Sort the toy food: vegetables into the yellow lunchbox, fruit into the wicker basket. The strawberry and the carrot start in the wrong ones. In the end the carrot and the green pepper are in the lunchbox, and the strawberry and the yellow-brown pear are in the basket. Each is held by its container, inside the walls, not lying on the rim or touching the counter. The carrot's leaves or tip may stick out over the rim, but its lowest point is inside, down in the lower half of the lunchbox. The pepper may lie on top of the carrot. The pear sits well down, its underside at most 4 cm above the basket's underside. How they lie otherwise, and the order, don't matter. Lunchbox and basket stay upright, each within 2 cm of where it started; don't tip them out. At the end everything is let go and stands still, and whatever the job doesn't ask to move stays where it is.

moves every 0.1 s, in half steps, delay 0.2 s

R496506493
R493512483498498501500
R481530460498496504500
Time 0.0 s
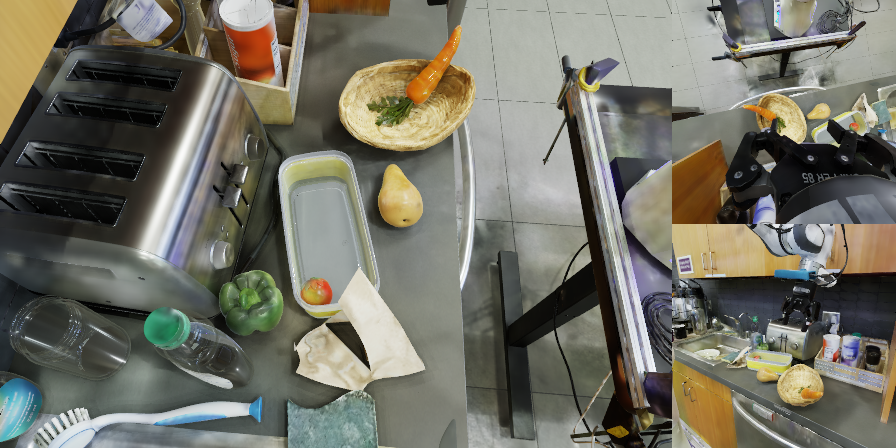C562 R532585373526595483469492405087e620491340

R469546439494492506500
R452568405491488512494
R440584384487482514494
R430592367483476519491
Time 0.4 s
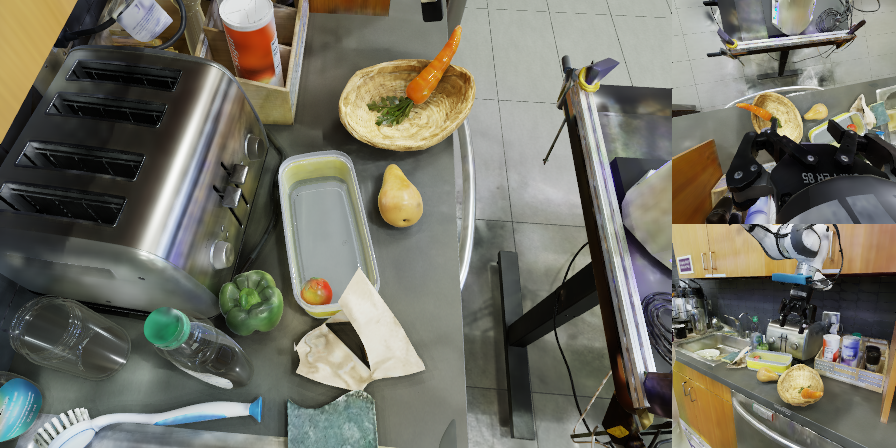C562 R529590366525595482473490404085e619491339

R425596359483472522500
R419592355480468525492
R414588356480468525495
R410580356481468527492
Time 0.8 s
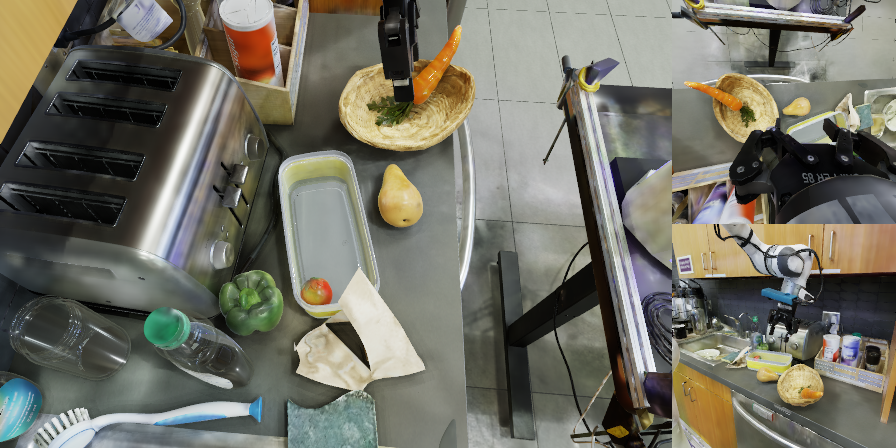C562 R518604345519596478487480403075e613492338

R405576356483468526495
R407566367485472522494
R408556377486476520500
R415542401488482516500
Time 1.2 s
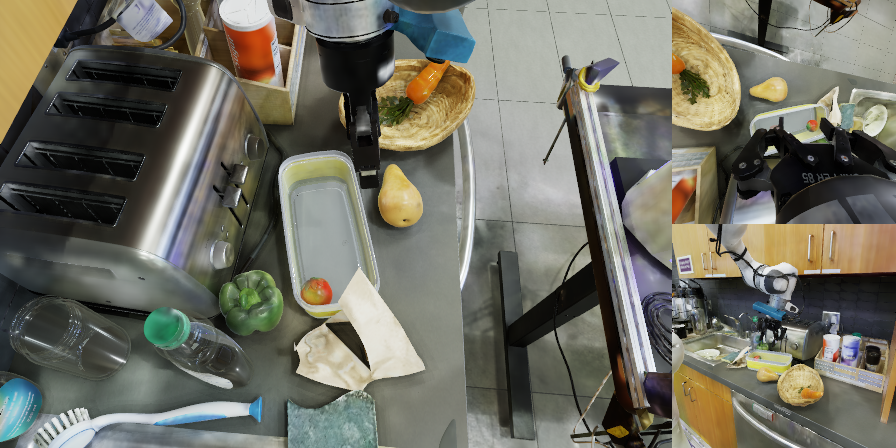C562 R507614326512596473503472404066e605494335

R421532419492486514500
R438524446494492510500
R453520463495494507500
R469510479496496505500
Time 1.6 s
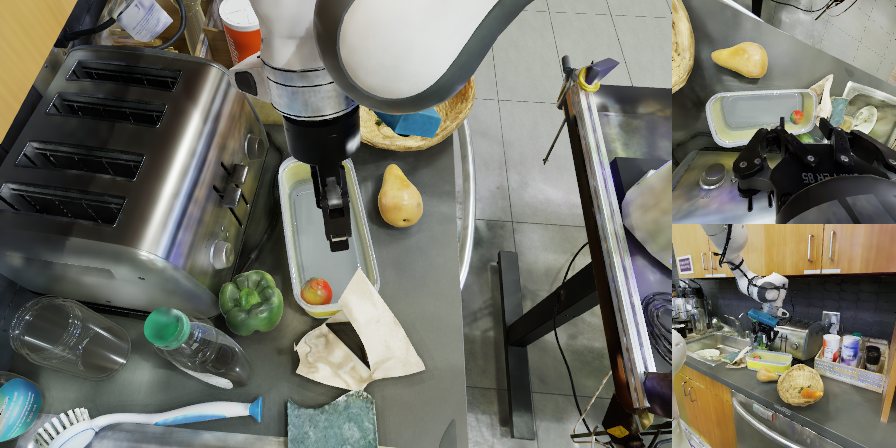C562 R497622309508595470515469406063e595497333

R478504490496498505500
R483498494496500505500
R484496496
R485496495
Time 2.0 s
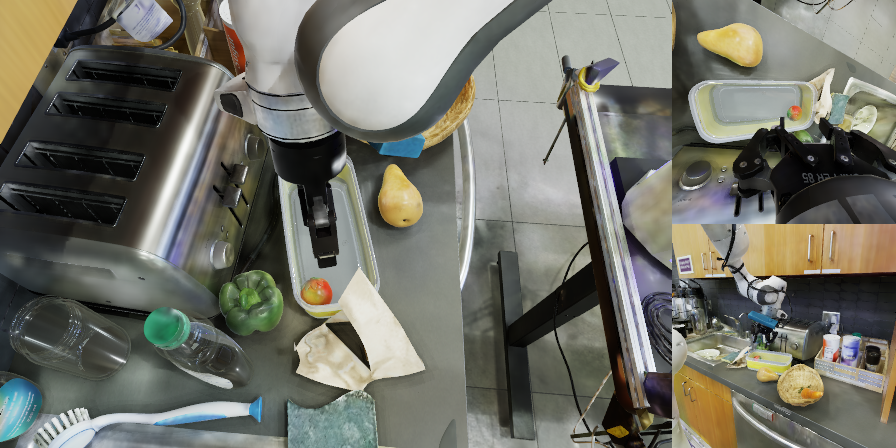C562 R495623308507595469516469406063e592499332

R486496496
R489498497
R492500498
R495502499
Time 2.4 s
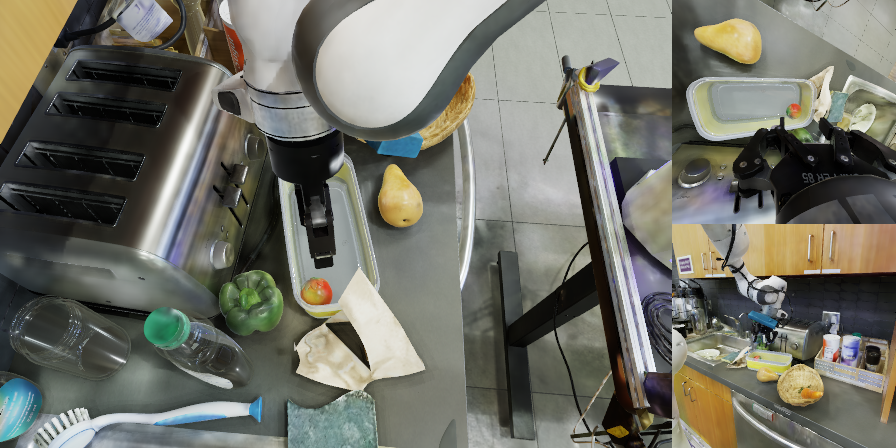C562 R494623307506595468516468407063e591499332

hold
hold
hold
hold
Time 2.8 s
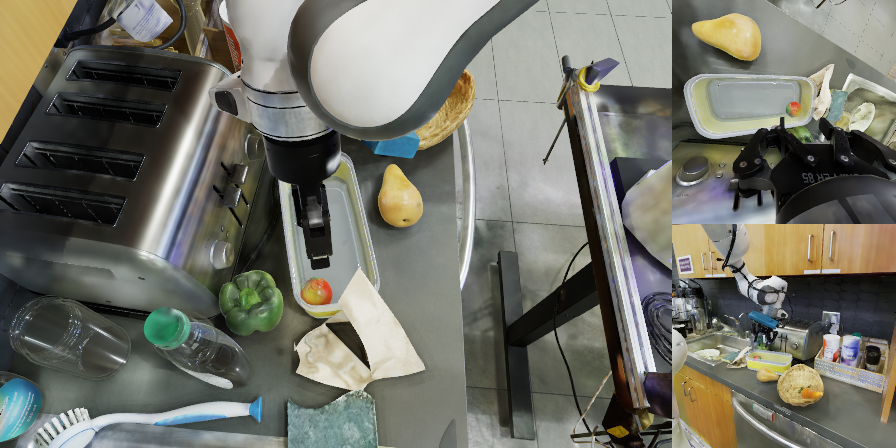C562 R493623307505595468517467407063e591499332

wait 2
R501510497
R501520495
R502550487
R503574482
R506586483
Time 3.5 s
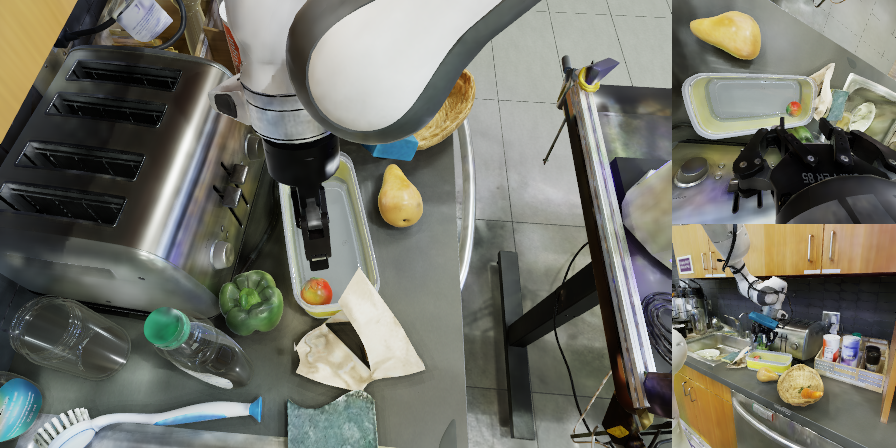C562 R492625306505594468516467407063e589500332

R509586483
R508572486
R507558489
R507548492
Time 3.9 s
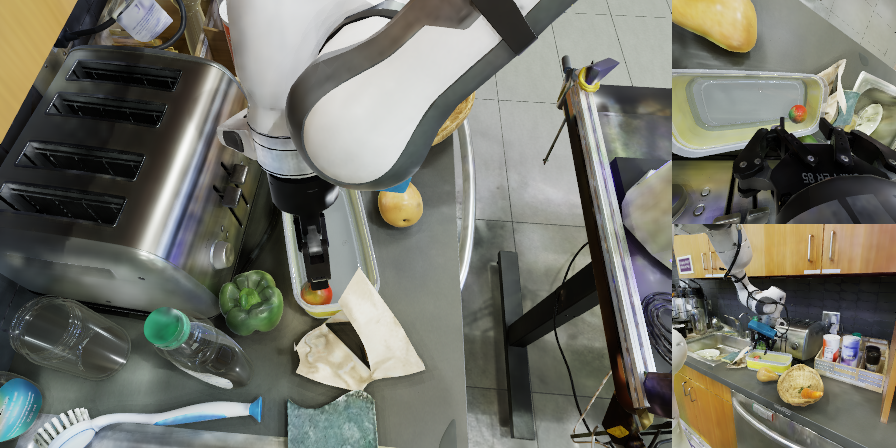C562 R492635304506594467516467407063e584503331

R507542492
R506538494
R505536497
R505532497
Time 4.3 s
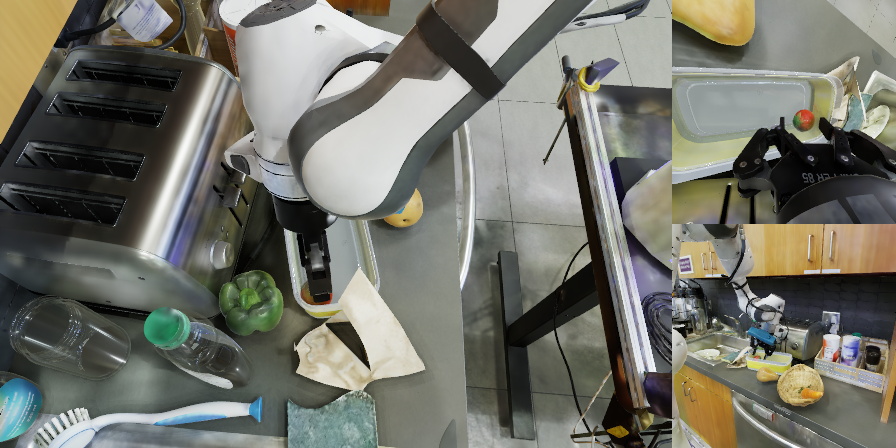C562 R493643303506594467516467407063e580506330

R503528498
R503518498
R503510498
R497502499
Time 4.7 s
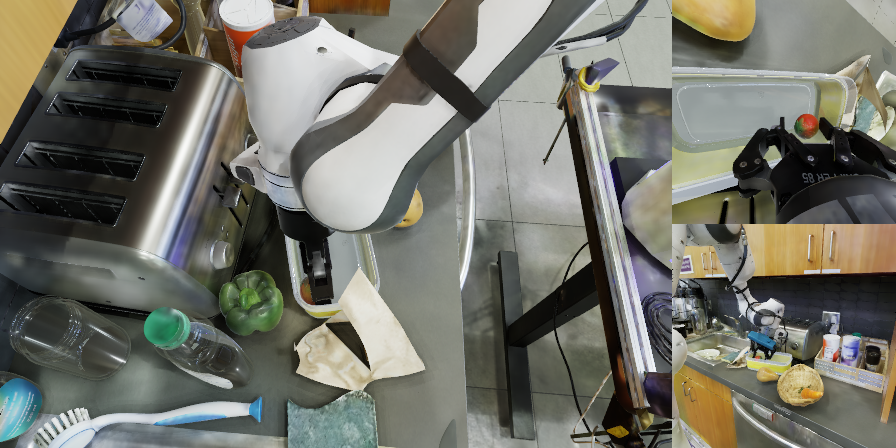C562 R493648303506594468516467407063e577508330

R494498501
R491498501
R488500500
R491502501
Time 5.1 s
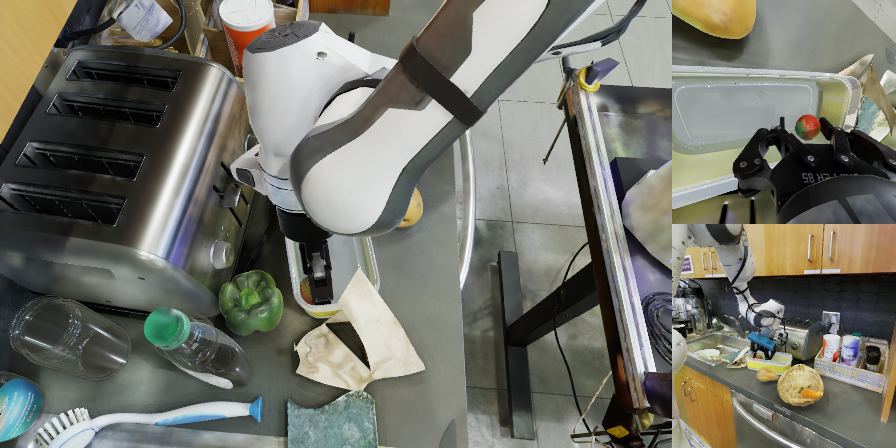C562 R493648303505594468516467407063e577508330

R496504500
hold
hold
hold
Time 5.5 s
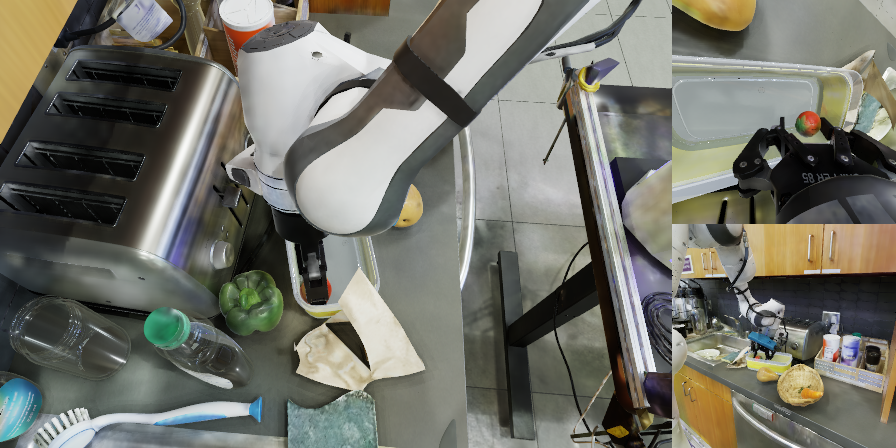C562 R491649303505594468516467407063e576509330

hold
hold
R501500502502500499460
R501500502502500499460
R504500502502498499460
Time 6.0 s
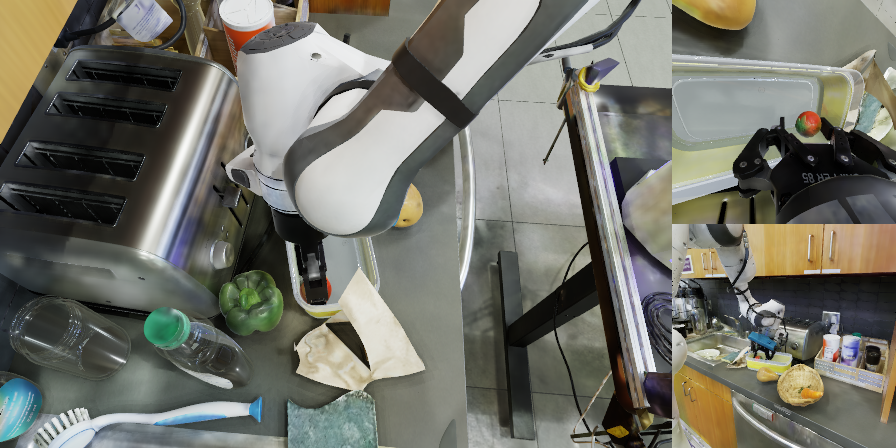C562 R491649303505594468516467407060e576509330

R504500502501498497460
R505500501501498497460
R505500501501498497460
R504502502502500499460
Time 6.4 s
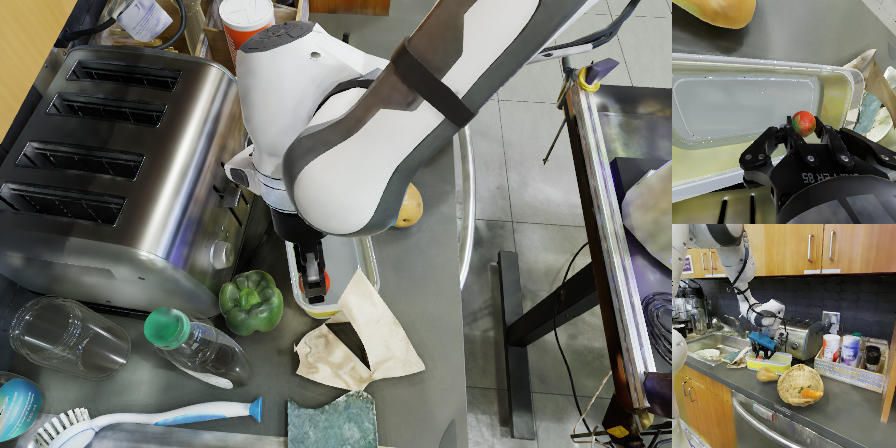C562 R491649303505594467516467407040e576509330

R504502502502500499460
R503500501
R503500501
hold
hold
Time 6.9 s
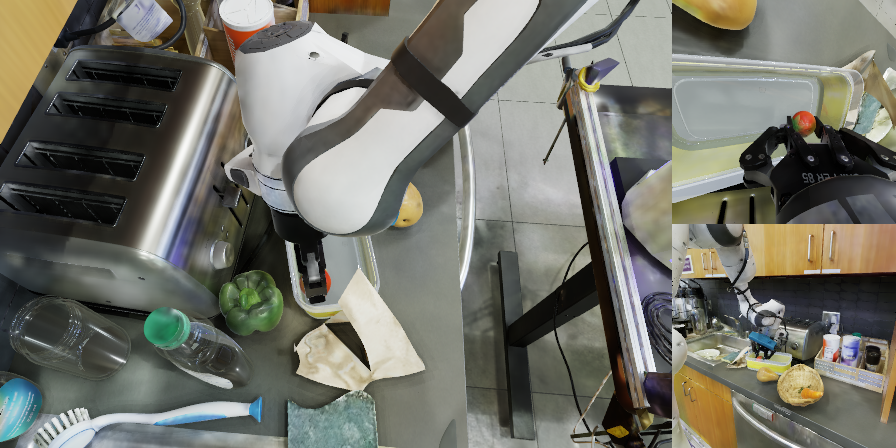C562 R491649303506595468517467407040e576509330

R503492505
R506482510
R509452523500500500490
R512424532501498502490
R523388551501490506490
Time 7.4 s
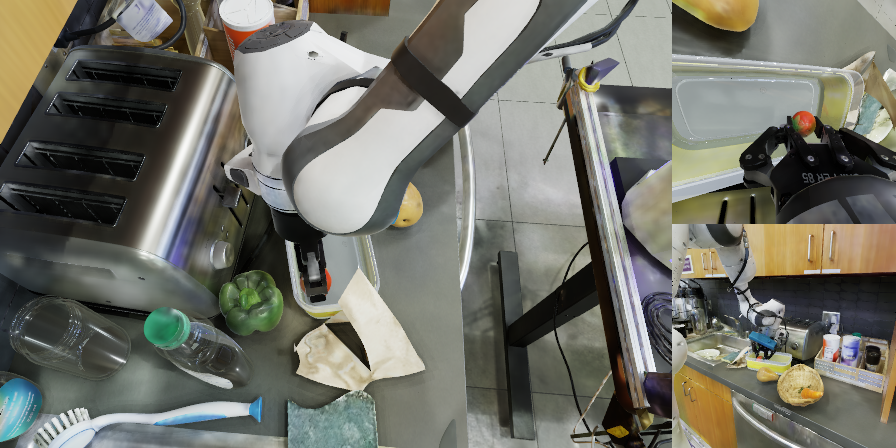C562 R492648304506595468517468407040e577508330

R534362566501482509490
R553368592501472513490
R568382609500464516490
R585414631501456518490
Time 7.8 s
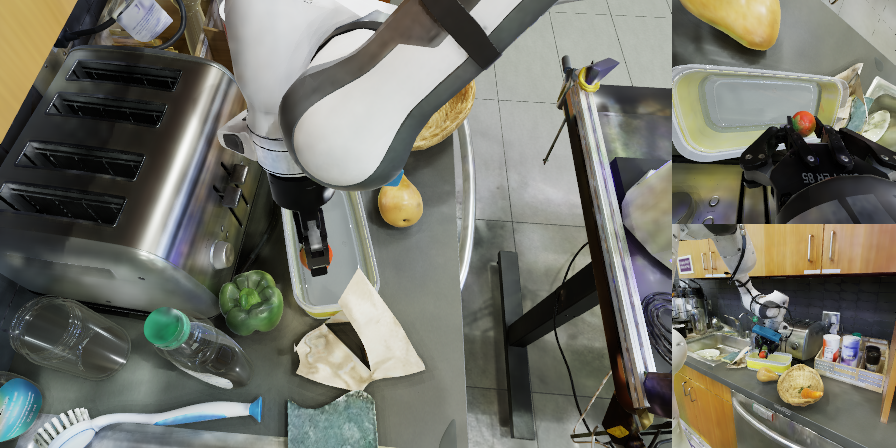C562 R493634313507595470524470408040e585503332

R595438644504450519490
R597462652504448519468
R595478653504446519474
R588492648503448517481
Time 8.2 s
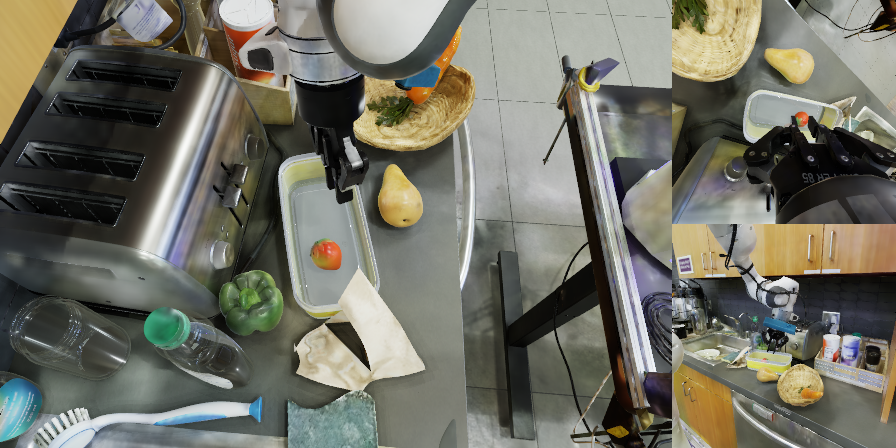C562 R503625334507596474546474415019e597496337

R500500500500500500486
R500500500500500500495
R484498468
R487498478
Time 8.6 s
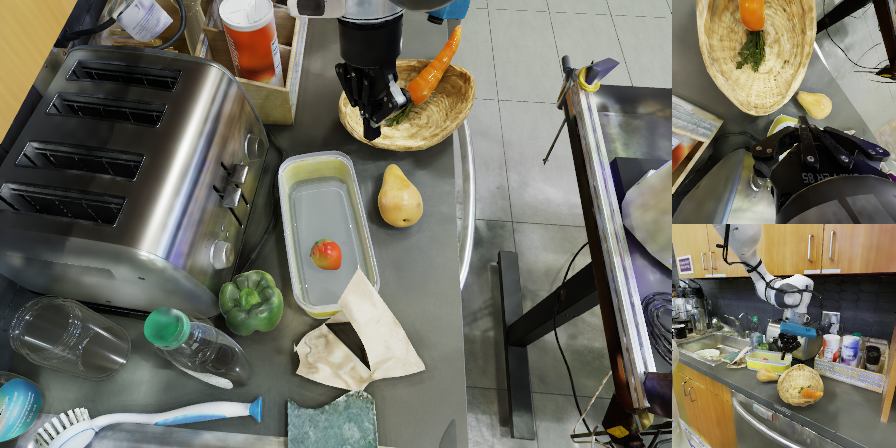C562 R511625350507597476556477421000e602494339

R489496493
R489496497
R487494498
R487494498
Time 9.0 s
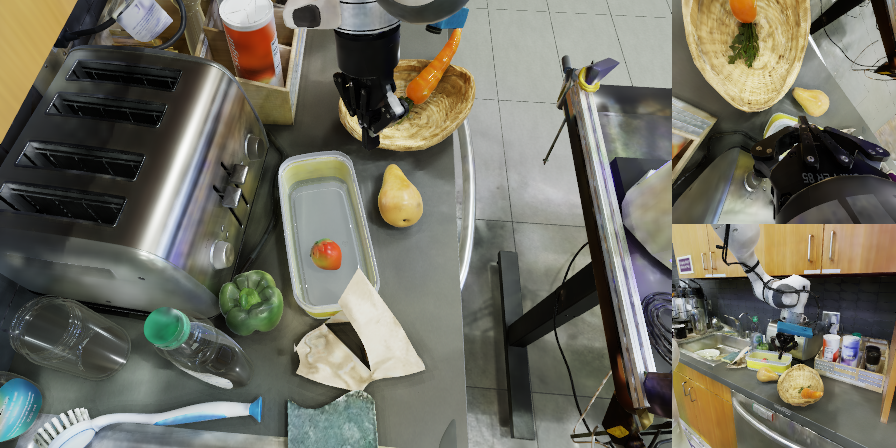C562 R511625347508597476557476421000e602495339

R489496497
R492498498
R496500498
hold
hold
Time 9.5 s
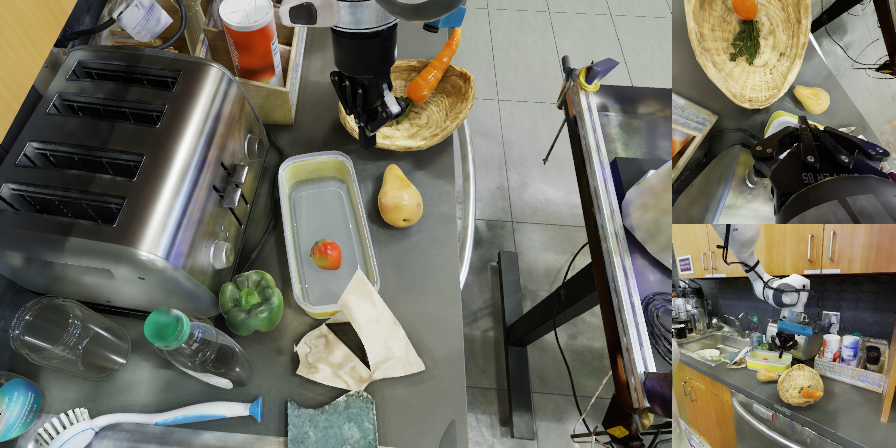C562 R510625347507597476557477421000e602495339

hold
hold
hold
hold
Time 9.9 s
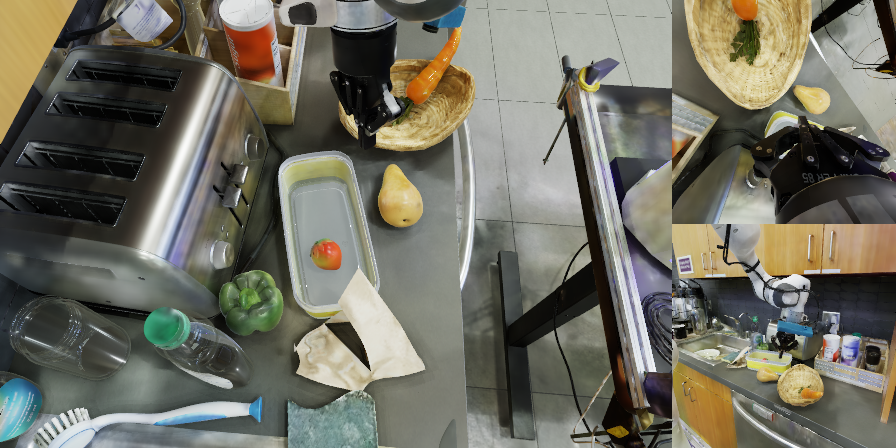C562 R510625347507597476557477421000e601495339

R495498487500502500500
R491496477503504501500
R478492450507514500515
R470488427514522501515
R458486407522532501530
R452484396529540502520
R446486395532544503536
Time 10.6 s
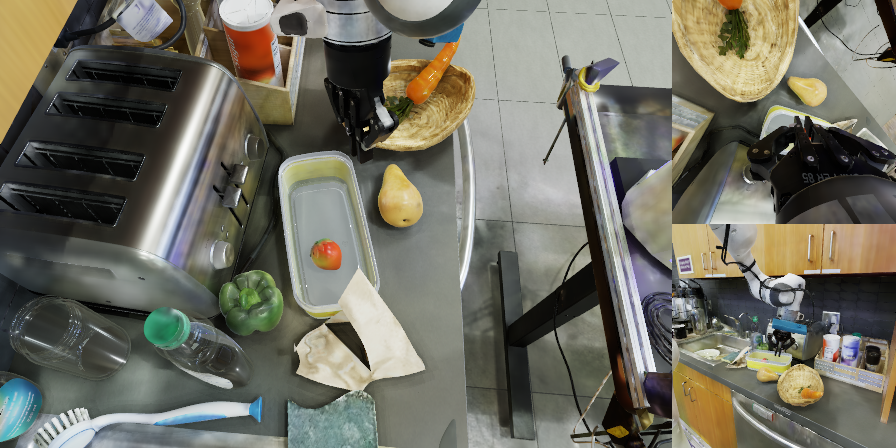C562 R507624340506597478550478416014e601495337

R443488397533546504528
R443496413526540506528
R444502426522534506518
R454512453516524504511
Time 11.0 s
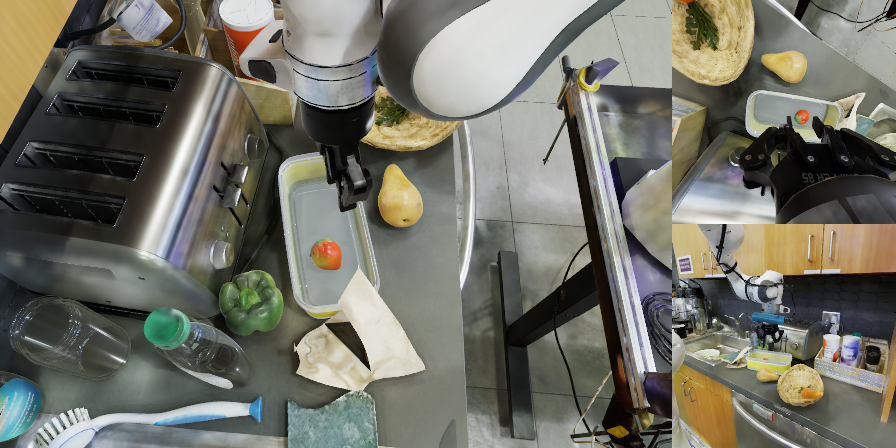C562 R499621323502600491530491405046e600495333

R462518474511516503500
R474516492508508502500
R483512503505504501500
R490506506
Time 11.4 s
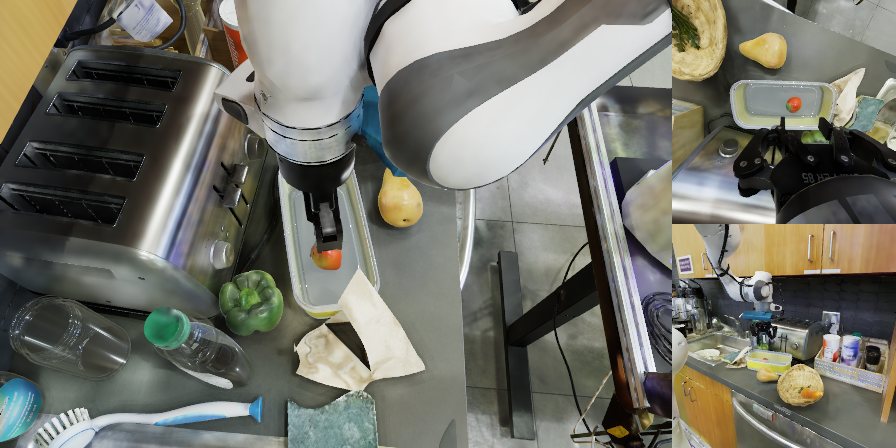C562 R494622314500600498518498402062e596497331

R494502506
R496500505
R497500506
R496500505
